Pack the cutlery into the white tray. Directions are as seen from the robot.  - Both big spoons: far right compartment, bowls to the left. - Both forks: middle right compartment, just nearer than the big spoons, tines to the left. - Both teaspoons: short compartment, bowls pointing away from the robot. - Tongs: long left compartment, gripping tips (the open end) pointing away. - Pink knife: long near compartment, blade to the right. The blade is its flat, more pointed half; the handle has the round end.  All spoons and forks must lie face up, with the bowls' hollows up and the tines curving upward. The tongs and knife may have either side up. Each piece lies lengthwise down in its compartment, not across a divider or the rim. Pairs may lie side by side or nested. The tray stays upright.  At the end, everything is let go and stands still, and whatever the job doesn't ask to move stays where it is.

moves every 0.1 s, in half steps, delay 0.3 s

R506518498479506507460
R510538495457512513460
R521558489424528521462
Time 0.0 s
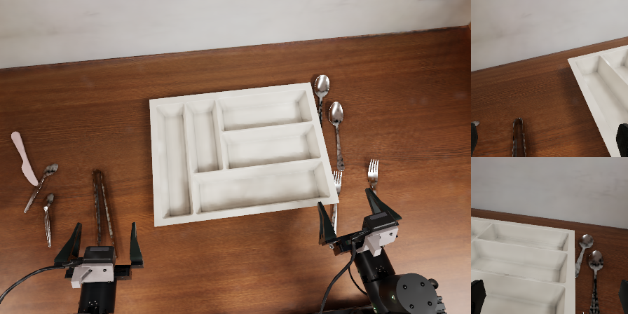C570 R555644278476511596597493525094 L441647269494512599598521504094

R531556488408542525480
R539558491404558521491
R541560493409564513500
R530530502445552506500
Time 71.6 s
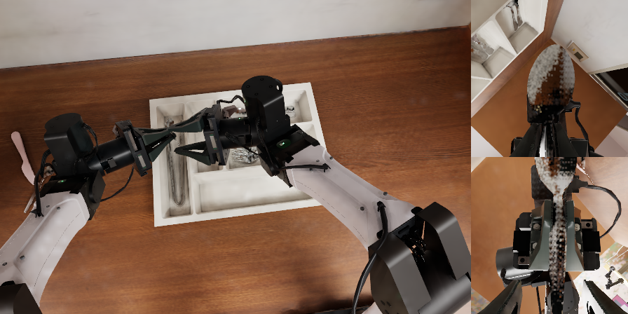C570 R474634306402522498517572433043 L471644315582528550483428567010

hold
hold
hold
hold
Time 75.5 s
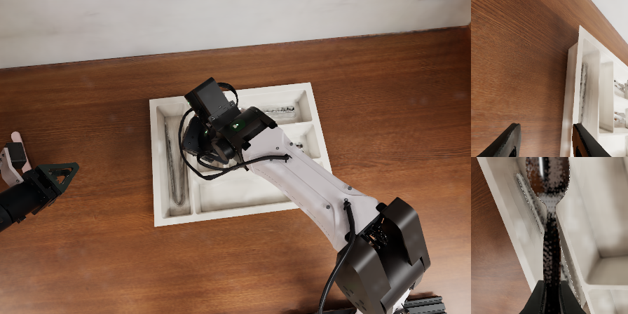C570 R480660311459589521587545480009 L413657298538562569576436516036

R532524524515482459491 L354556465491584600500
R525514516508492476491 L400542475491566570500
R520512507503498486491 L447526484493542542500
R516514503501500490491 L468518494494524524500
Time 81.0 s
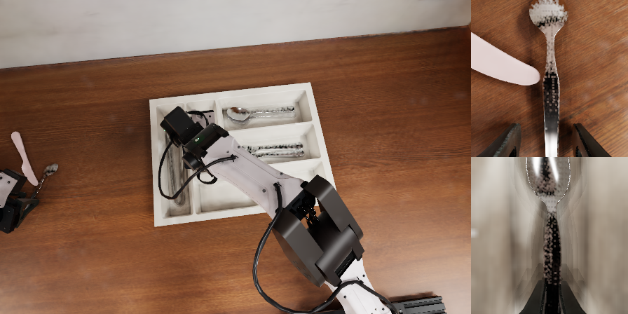C570 R485684317497594533599500510010 L376688289521585549590502457024

R491476507504500502500 L492484503498498504492
R485456513506500506500 L487466509502500506492
R485424513503502510500 L497424508500496502492
R487396509503506516500 L503384512502492502492
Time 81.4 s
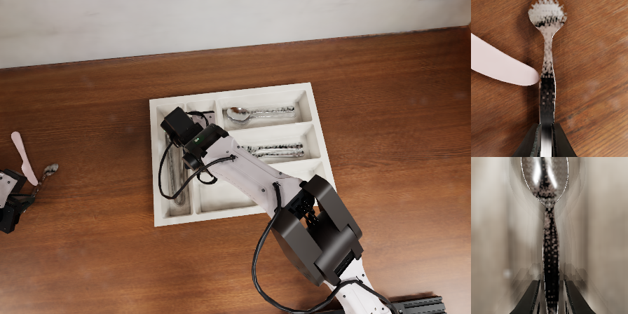C570 R485685317497594533600500510017 L376688289522585549590502457008

R485368513497518540500 L524348532510476499492
R481342519495530564500 L538318555520462495492
R471314534491542598526 L589324577526442474492
R469304544485550621526 L634352582528430448492
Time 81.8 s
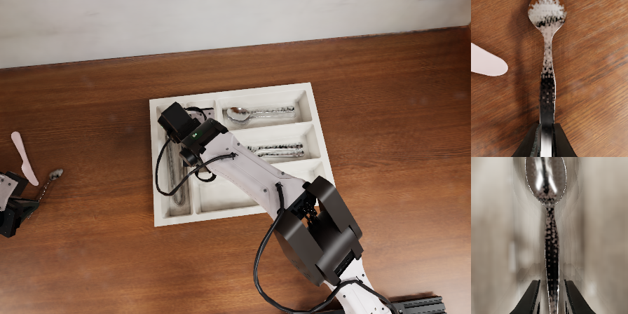C570 R484681316497595531600501508017 L380685285527586543591492459008

R472320532473544630513 L666372588524422418492
R473344512457530629500 L680370589520420395492
R468358498449512623500 L686360590511428378492
R467354492447498619500 L692356586504436366492
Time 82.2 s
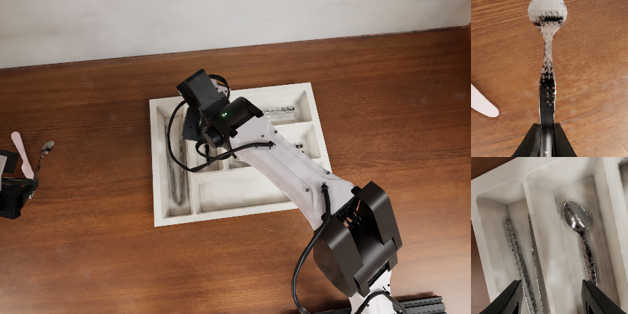C570 R482659325461585536588546486042 L394665295522579558597486482009

R471350488450484603500 L699354583488450355492
R477354482453474589500 L707354577475462346492
R483380479465472566500 L705354571461478345492
R487406481473474546500 L704356565449492346492
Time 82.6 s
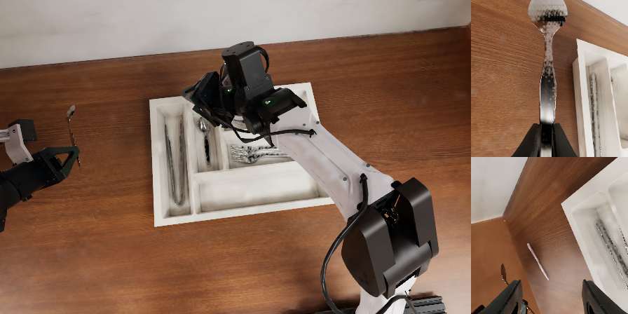C570 R478643333421553531542584465043 L421651310536559572580441509009

R491446481480480527500 L678370555444502364492
R497464488489486515500 L653386549440510383492
R500470494497490510500 L602412533450510416492
R504468498503494508500 L559428518466508445492
